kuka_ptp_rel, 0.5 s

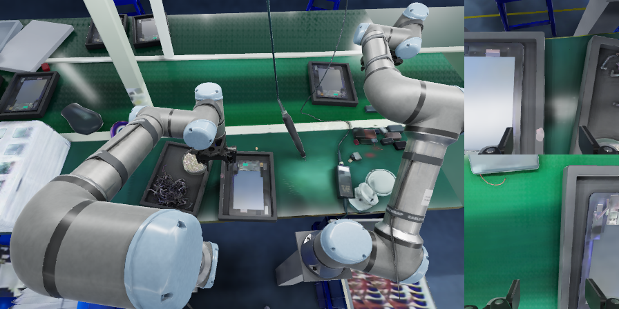R joints -109 -142 -47 -71 95 169, 785 -662 129, 19 3 -98, 13 99 5, 67. L joints -101 -83 -125 -76 85 -186, 292 67 134, -25 -3 -97, 7 100 -5, 67. Camera -142 43 936, 52 -3 -85, -6 -100 0

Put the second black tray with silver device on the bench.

END
